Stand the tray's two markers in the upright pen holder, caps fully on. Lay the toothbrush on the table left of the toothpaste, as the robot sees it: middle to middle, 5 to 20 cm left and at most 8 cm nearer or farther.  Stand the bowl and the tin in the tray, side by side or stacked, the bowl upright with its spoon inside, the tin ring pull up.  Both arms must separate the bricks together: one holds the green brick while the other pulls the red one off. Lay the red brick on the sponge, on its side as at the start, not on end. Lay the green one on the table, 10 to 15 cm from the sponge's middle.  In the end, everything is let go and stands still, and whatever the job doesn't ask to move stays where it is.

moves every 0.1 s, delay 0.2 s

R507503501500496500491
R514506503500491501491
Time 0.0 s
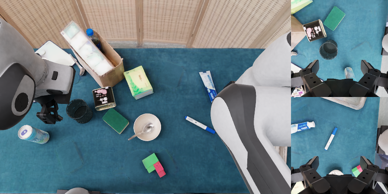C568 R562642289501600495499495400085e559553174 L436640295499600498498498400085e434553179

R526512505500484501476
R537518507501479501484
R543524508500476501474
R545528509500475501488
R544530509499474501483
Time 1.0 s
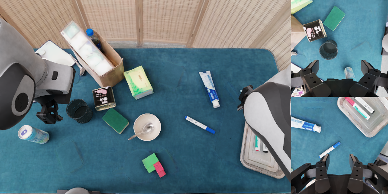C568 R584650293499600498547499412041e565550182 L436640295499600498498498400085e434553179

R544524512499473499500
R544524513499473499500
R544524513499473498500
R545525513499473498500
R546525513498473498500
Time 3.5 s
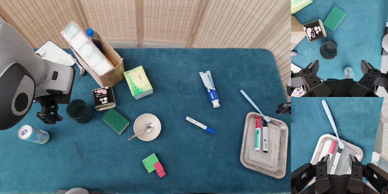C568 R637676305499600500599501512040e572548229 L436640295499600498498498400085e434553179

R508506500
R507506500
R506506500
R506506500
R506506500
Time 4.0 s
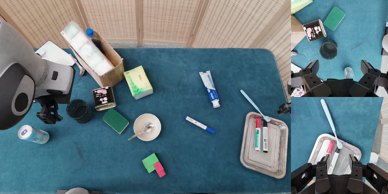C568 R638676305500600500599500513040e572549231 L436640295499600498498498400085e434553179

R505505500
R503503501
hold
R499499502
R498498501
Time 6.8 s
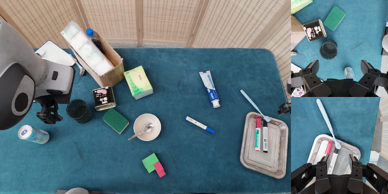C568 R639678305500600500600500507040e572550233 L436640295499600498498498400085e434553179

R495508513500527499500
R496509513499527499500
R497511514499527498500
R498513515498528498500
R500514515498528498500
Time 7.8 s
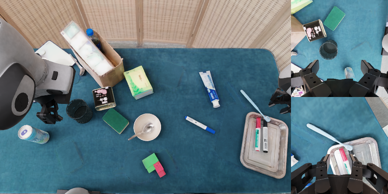C568 R632680310496600502579504439040e570550236 L436640295499600498498498400085e434553179

R506513520498527496500
R506513520498527496500
R506513519497527496500
R506513519497527496500
R506513519497528495500
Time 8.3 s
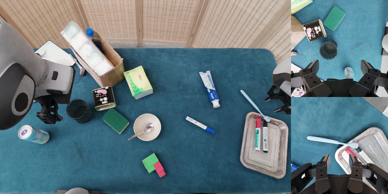C568 R630682314496600502556504417040e569552240 L436640295499600498498498400085e434553179

R506513519497528495500
R506512519497527495500
R506512519497527496500
R507512519497527496500
R507512519497527495500
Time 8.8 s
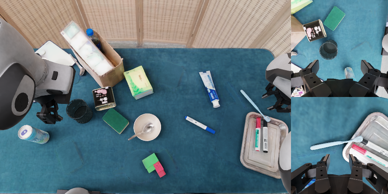C568 R627684317496600502524503403040e567553244 L436640295499600498498498400085e434553179

R507512519497527495500
R506512519497527495500
R506512519497527496500
R506512519497527496500
R506512518497527496500
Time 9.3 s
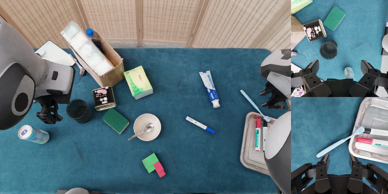C568 R625687321496600502488502401040e564555248 L436640295499600498498498400085e434553179

R505511518497527496500
R505511518497527496500
R504511519497527496500
R504511519496527496500
R504511519496527496500
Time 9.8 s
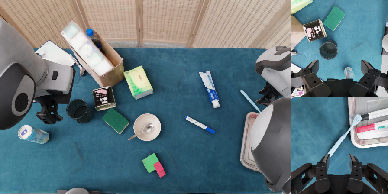C568 R624689325496600503454501411040e562557252 L436640295499600498498498400085e434553179

R503511518496527496500
R503511518496526496500
R503511518496526497500
R503514517497523497500
R504515516497519496500
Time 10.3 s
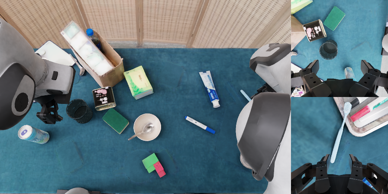C568 R622691328497600503426499433040e559560256 L436640295499600498498498400085e434553179

R505516514497514496500
R505516513497512496500
R506516512497508496500
R506516512497504496500
R506516511498502496500
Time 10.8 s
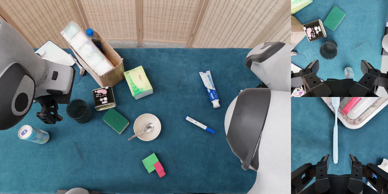C568 R621694330497600502413498451040e556563260 L436640295499600498498498400085e434553179

R506514511498501496500
R507512511498501496500
R508509511498500496500
R508508512499500496500
R508508511499500496500
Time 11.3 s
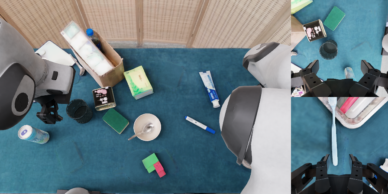C568 R620697330497600501412498453040e556565262 L436640295499600498498498400085e434553179

R508508511499500496500
R507508509498500497500
R506508505498500497500
R503507502
R501504499
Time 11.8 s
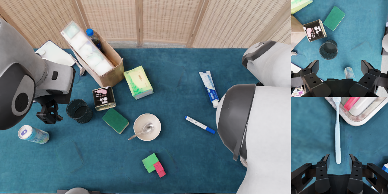C568 R622697333499600501412500453040e555566264 L436640295499600498498498400085e434553179

hold
R498497499
R498495499
R498495499
R498496498
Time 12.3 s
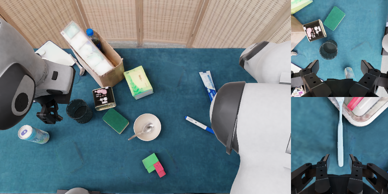C568 R623700334501600499412500453040e554569267 L436640295499600498498498400085e434553179

R497496498
R497496498
R497497498
R497497498
R497498497
R497499497
R497500496
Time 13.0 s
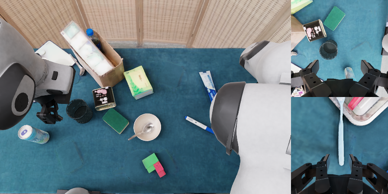C568 R623699334501600500412501453040e554569266 L436640295499600498498498400085e434553179

R498501496
R499501498
hold
hold
hold
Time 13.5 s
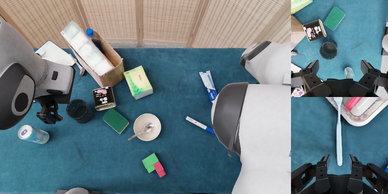C568 R622699333500600500411500454040e554568266 L436640295499600498498498400085e434553179

hold
R500506500
R501513500
R501523499500498500500
R503531499
R508533500500497498500
R512532500500498497500
R514527501500498497500
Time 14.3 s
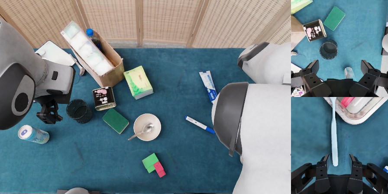C568 R619703332497600500412497453040e554569267 L436640295499600498498498400085e434553179

R514522503500498497500
R513516504500498497500
R513512506501499497500
R513511507501499497500
R513511507501499497500
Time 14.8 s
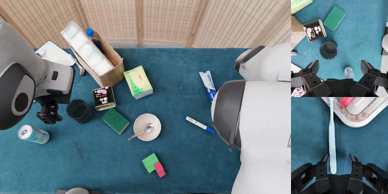C568 R619708331497600499412497452040e555571269 L436640295499600498498498400085e434553179

R512511506501498497500
R511510505
R509508505500499498460
R505505504500500499460
R502501503500500500461
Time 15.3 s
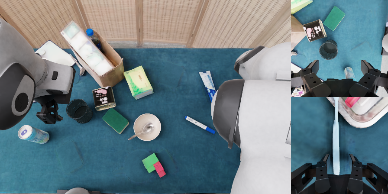C568 R621709332499600500413499451040e556572270 L436640295499600498498498400085e434553179

R498497500500500501477
R496496498499500501490
R496496498499500501490
R496496498499500501490
R496496498
R496496498
R496496498
R496496498
R497491498
R498486498
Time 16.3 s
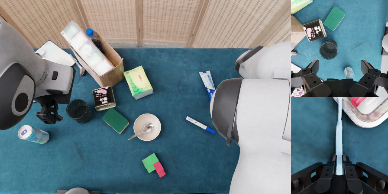C568 R623710333500600500413500451011e556574271 L436640295499600498498498400085e434553179

R498476498
R498467498
R496461498
R494459497
R493469496
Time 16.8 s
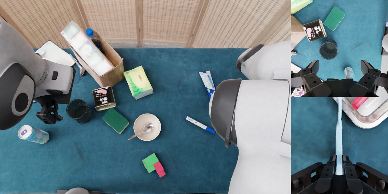C568 R624706333501600499413500450011e555572270 L436640295499600498498498400085e434553179

R493480494
R493491491
R494496489
R494498489
R494497491
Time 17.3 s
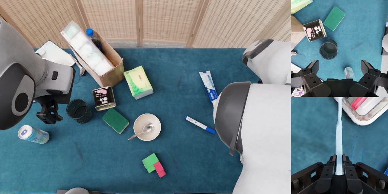C568 R624697335500600500413500451011e555568266 L436640295499600498498498400085e434553179

R495495495
R497495499
R500496501
R502499501
R503501501
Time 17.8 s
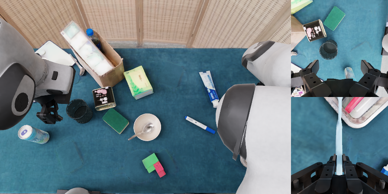C568 R622697332499600499413499451011e555566264 L436640295499600498498498400085e434553179

R503502501
R503503501
R502503502
R502503501
R501503501
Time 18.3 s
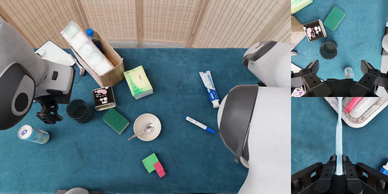C568 R622696332499600500413499452011e555565263 L436640295499600498498498400085e434553179

R501503501
R501503501
R501503501
R501502501
R502502501
R502502500
R502502501
R502501501
R501500502
R501499502
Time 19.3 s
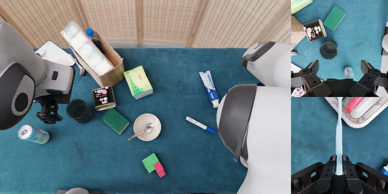C568 R622697332500600500413500451011e555566263 L436640295499600498498498400085e434553179

R501499502
R501499502
R494494503
R487489503501502500490
R471480503500504500490
R457471503501505500490
R446468502501506501490
R440469497502506503490
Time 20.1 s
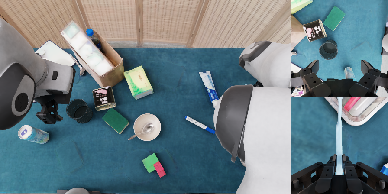C568 R620695334502600499412501453011e553565263 L436640295499600498498498400085e434553179

R440473491501506505491
R455481486501504506493
R457486485500504506500
R456489485500505505500
R450490487500506505500
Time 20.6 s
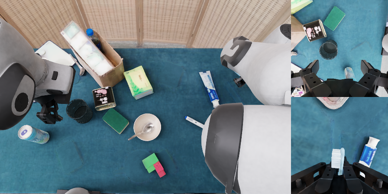C568 R601686338504600500409504460002e546559254 L436640295499600498498498400085e434553179

R456492488500505505500
R453495489500505505499
R453497489500505505499
R450497489500506504499
R460497489500504504499
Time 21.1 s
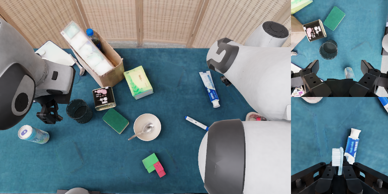C568 R588685338504600500406503465002e544557249 L436640295499600498498498400085e434553179

R459501490501504504499
R458506490501505504499
R454510491501506504499
R461508490501505504499
R461514492501505504499
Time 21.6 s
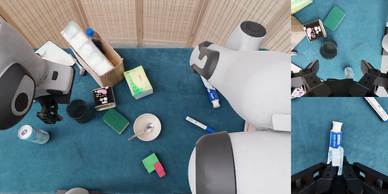C568 R574686338504600499404503471002e541556247 L436640295499600498498498400085e434553179

R461519493501505504499
R459525494501506504499
R469522494500505503499
R479531495500504501499
R486539496500504501499
